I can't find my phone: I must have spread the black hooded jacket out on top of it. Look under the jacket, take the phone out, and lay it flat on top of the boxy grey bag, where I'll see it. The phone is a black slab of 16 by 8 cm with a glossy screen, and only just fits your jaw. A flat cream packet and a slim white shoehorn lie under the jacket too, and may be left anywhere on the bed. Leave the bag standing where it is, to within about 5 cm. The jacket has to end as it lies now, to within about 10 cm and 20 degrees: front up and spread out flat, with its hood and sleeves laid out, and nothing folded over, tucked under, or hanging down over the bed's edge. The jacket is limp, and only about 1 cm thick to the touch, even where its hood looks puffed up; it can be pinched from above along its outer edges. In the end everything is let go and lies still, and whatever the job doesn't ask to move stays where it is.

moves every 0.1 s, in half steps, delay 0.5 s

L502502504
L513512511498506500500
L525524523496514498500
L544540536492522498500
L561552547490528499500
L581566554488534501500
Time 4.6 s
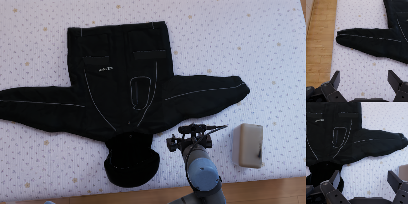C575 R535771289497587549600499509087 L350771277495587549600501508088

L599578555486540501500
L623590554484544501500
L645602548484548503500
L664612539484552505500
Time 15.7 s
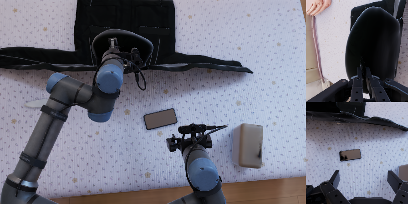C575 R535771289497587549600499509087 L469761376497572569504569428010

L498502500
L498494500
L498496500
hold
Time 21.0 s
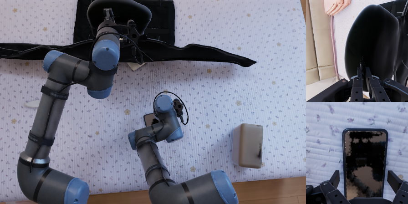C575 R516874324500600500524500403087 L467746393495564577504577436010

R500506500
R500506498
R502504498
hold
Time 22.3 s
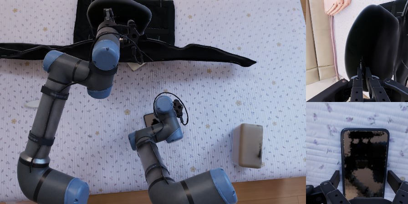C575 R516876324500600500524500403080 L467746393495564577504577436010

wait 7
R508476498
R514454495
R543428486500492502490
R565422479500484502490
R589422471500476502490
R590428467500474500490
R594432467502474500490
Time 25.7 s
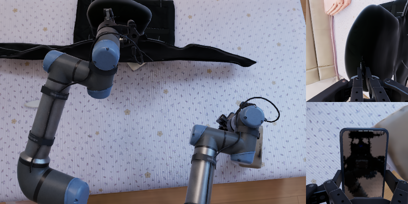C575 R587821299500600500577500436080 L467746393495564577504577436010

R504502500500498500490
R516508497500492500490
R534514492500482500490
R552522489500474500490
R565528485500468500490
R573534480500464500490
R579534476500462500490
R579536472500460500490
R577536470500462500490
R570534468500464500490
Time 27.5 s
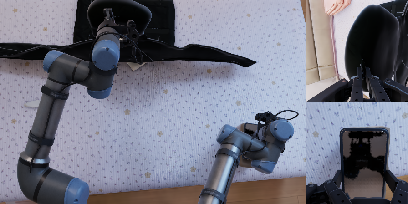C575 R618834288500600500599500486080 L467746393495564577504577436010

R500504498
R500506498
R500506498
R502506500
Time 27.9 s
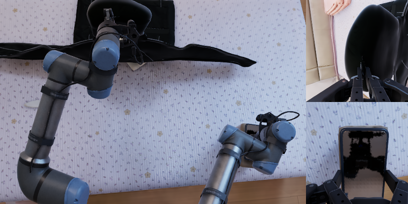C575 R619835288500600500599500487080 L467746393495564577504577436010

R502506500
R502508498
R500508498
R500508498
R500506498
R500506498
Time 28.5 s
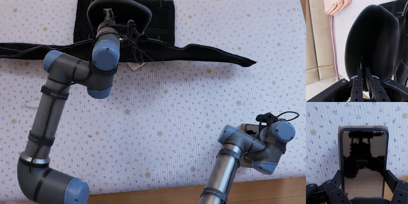C575 R619836288500600500599500487080 L467746393495564577504577436010

R500506500
R500506500
R500506500
R500506498
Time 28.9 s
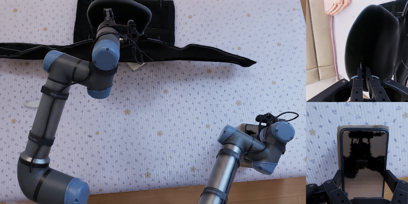C575 R619837288500600500599500487080 L467746393495564577504577436010

R500506498
R500508498
R500508500
R500506500
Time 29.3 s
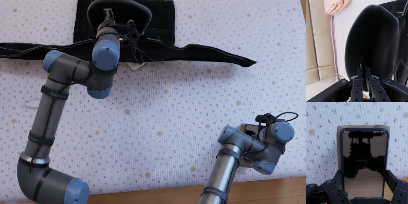C575 R619838288500600500599500487080 L467746393495564577504577436010

R500500500
R500500500
hold
hold
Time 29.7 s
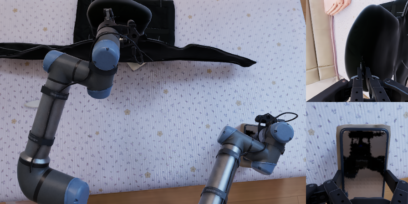C575 R619839288500600500599500487080 L467746393495564577504577436010

R500500500500500500514
R500500500500500500507
R500500500500500500507
hold
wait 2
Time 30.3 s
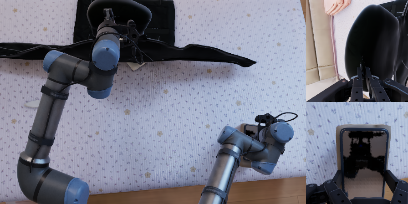C575 R619839288500600500599500487080 L467746393495564577504577436010

hold
hold
hold
hold
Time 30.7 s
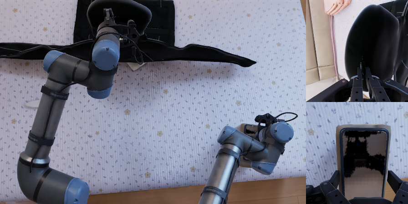C575 R619839288500600500599500487087 L467746393495564577504577436010

hold
R500480500
R500458500
R498424500
R496406500
R492394500
R488396501
R484396499
R482396499
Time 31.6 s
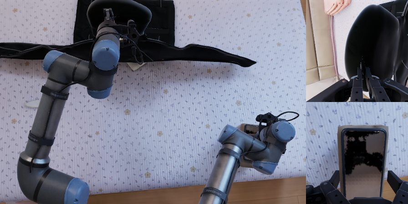C575 R619833288500600500599500487087 L467746393495564577504577436010

R482396499
R482396499
R490432501
R496470500
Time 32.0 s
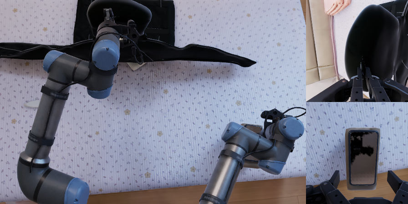C575 R617814287500600500599500487087 L467746393495564577504577436010

hold
hold
L501506488496500500490
L503510476494502500490
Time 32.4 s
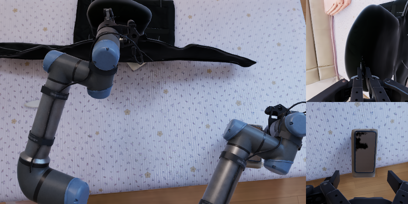C575 R614796287500600500599500487087 L467746393495564577504577436010

L502514468490502499490
L504512468492502498490
L503510478494500498490
L503512476494500500490
L505510474492500500491
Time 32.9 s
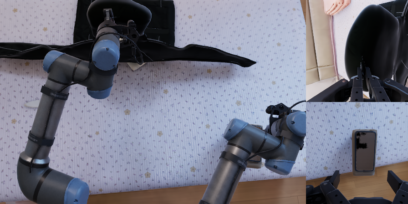C575 R614796287500600500599500487087 L467747391495566575504576435010

L504514468490500501490
L504514468492500500490
L502514468492502498490
L504514468492502498490
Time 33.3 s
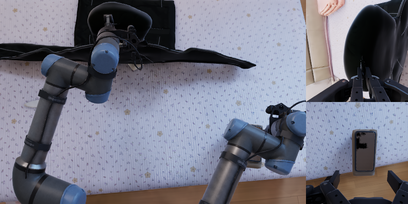C575 R614796287500600500599500487087 L467749387496569573504573431010

L504512470490502499491
L503514472492500500491
L504512470492500500491
L502512468492500500491
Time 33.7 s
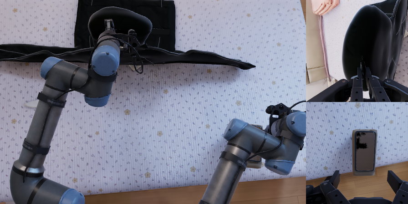C575 R614796287500600500599500487087 L468752381496573569503569428010

L502512468490500501491
L502514468490500501491
L504514468492500498491
L504514468492502498491
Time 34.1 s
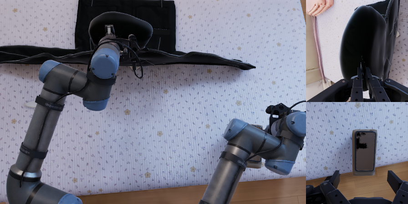C575 R614796287500600500599500487087 L468754376497576565503565424010

L504516468490502499491
L505514472492500500491
L504514470492500500491
L504514470492500500491
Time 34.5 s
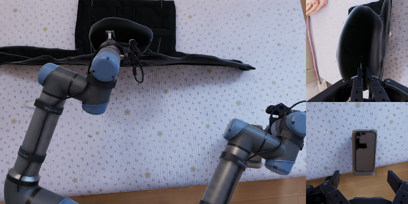C575 R614796287500600500599500487087 L468756370497580560503560420009

L502514468490502501491
L504516468490500499491
L502516468490500499491
L504516468490500499491
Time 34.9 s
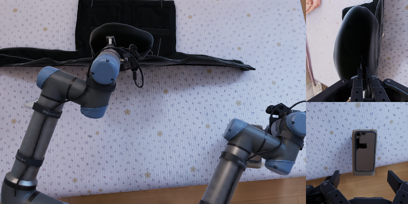C575 R614796287500600500599500487087 L469759365497582556503557418009

L504514468490502501491
L504514470492502500491
L504514470492500500491
L502516470492500500491
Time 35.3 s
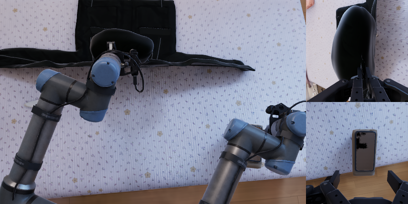C575 R614796287500600500599500487087 L469761359498586551503551414009

L504516468490500501491
L502518468490502499491
L504518468490500499491
L502518468492500498491
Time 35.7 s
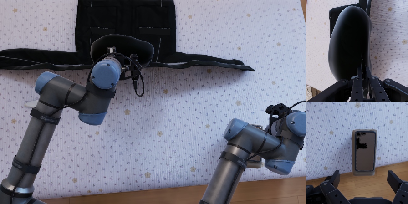C575 R614796287500600500599500487087 L469764354498588547503547412009

L502518470492500500491
L503516472492502500491
L505516472490502501491
L505518472490500501491
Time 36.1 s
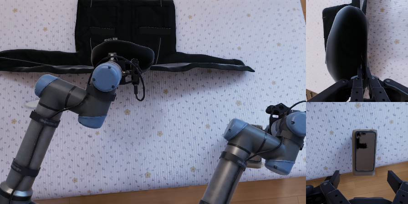C575 R614796287500600500599500487087 L470766348499591542503542409009

L504520470490500499491
L502520470490500499491
L502520470490502499491
L502520470490500501491
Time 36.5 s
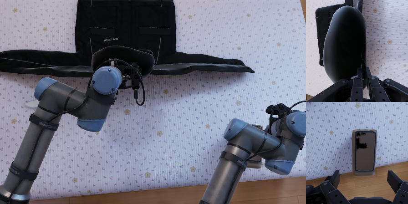C575 R614796287500600500599500487087 L470769344499593537502537407009

L502520470492500500491
L503518472492500500491
L503520474494502500491
L503520474
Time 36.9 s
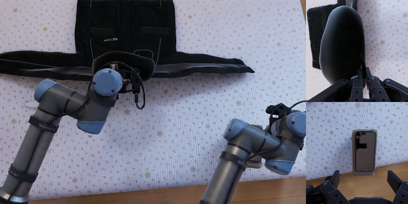C575 R614796287500600500599500487087 L471772338499595532502532405009

L503522472496500500491
L503520472
L505522472
L503522472498500500491
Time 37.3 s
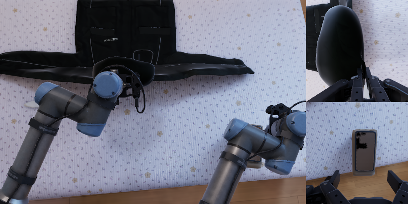C575 R614796287500600500599500487087 L471775334499596527502527404009

L503522474
L503520476496500500491
L503522476
L503522476
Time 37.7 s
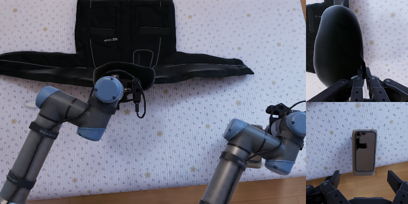C575 R614796287500600500599500487087 L471779329499597525502525403009

L503524474
L503522474498500500491
L503524474
L503524474496500500491
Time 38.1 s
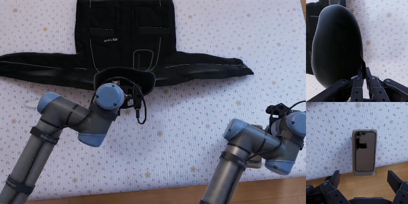C575 R614796287500600500599500487087 L472783325499597524502524403009

L503524474
L503520478
L503522478
L503524478498500500491
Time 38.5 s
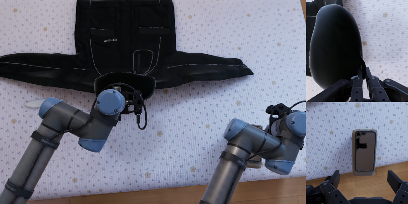C575 R614796287500600500599500487087 L472787320499597523502523403009

L503526476
L503526476496500500491
L503526476
L503526476
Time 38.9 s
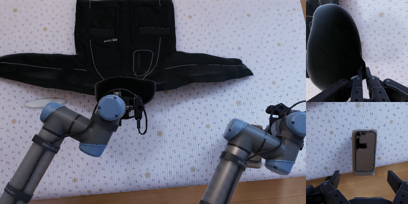C575 R614796287500600500599500487087 L472791316499598522502522402009

L503526476498500498491
L503524478
L503524478
L503524478498500500491
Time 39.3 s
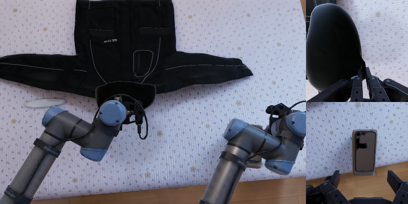C575 R614796287500600500599500487087 L473795312499598520502520402009

L503526476
L501526478496500500491
L503526476
L503526476
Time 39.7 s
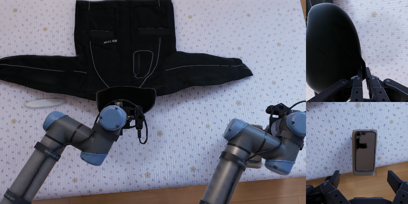C575 R614796287500600500599500487087 L473800308500598520502520402009

L503526476
L501524480498500500491
L501524478
L503524478496500500491
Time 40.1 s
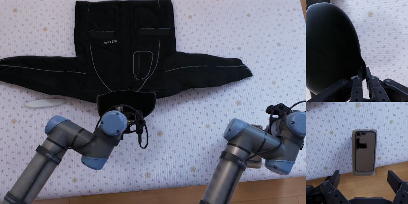C575 R614796287500600500599500487087 L473804304500598518502518402009

L503526476
L503526476
L503528474
L503526476498500500491
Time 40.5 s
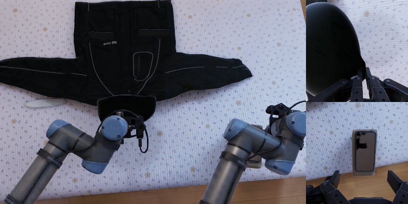C575 R614796287500600500599500487087 L473808301500598517502517402009

L503526478
L501524478496500500491
L503524478
L503524478
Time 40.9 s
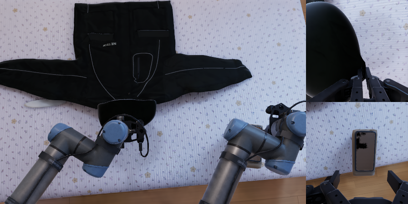C575 R614796287500600500599500487087 L474813296500599516502516401009

L503526476
L501526476496500500491
L501526476
L503526476
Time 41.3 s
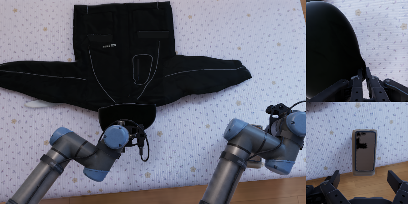C575 R614796287500600500599500487087 L474817293500599515502515401009

L503528474
L503524478
L501524478496500500491
L501526478
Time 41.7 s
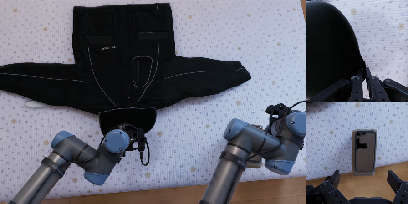C575 R614796287500600500599500487087 L474821289500599513502513401009

L501528476
L503528476
L503526476
L503526476496500500491
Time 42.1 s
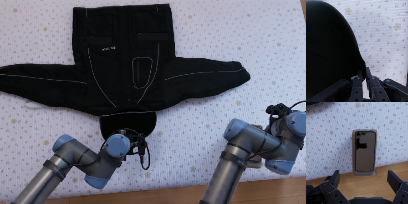C575 R614796287500600500599500487087 L475825285500599513502513401009

L501526476
L501524478
L501528476
L503526476
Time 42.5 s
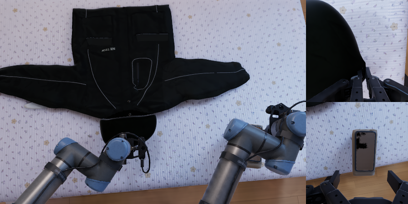C575 R614796287500600500599500487087 L475830281500599512502512401009

L503526476496500500491
L501526476
L501526476
L501530474
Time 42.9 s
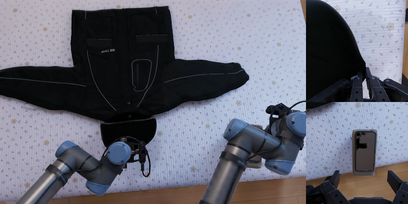C575 R614796287500600500599500487087 L475834277500599510502510401009

L503528476
L501526478496500500491
L501526478
L501526476
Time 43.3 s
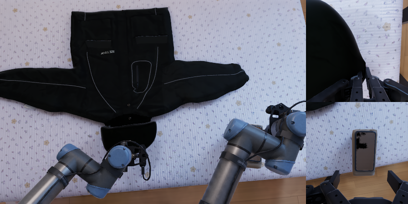C575 R614796287500600500599500487087 L475838273500600509502509400009

L503530474
L503528476
L503528476496500500491
L501528476
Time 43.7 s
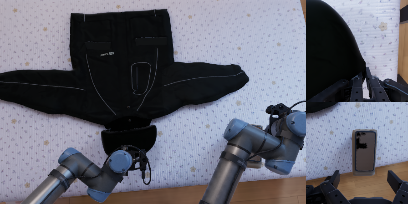C575 R614796287500600500599500487087 L476842269500600508502508400009

L501530474
L501528476
L501528478496500500491
L501528478
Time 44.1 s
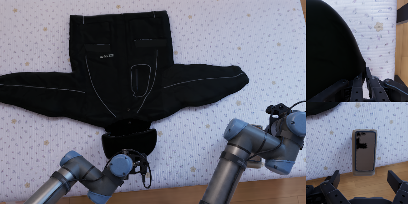C575 R614796287500600500599500487087 L476847265500600507502507400009

L501530476
L501528474
L501528474496500502491
L503528474
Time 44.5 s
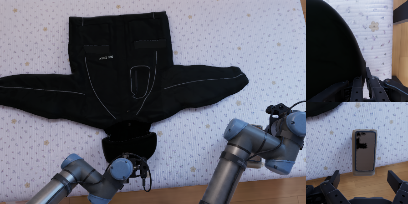C575 R614796287500600500599500487087 L476851262500600506502506400009

L503530476
L501528476
L501526478496500500491
L501522480
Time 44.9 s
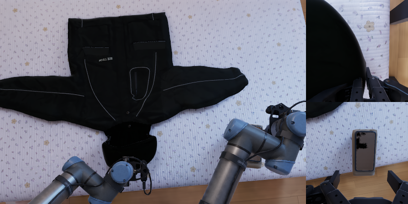C575 R614796287500600500599500487087 L476855258500600505502505400009

L501522482
L499520482
L499518484
L499516486
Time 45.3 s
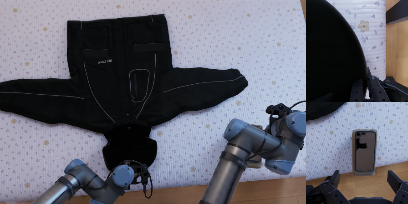C575 R614796287500600500599500487087 L477860254500600503502503400009

L501516486
L501516486496500500491
L499514488
L499512490
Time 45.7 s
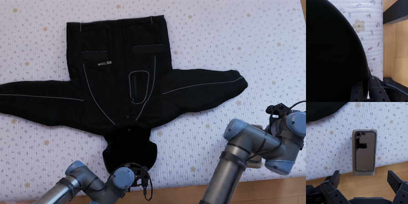C575 R614796287500600500599500487087 L477863251500600503502503400009

L497512490
L499512490
L499510490
L500510492
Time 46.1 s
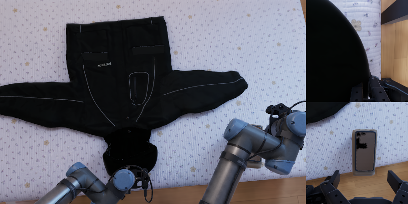C575 R614796287500600500599500487087 L477865250500600501502501400009

L500508492
L500510492
L500508492
L500508494
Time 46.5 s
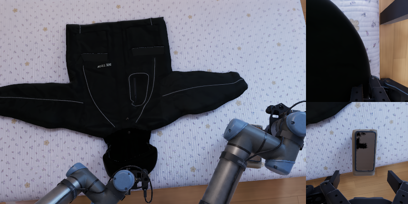C575 R614796287500600500599500487087 L477866249500600501502501400009

L500508492
L500508492
L500510492
L498508494
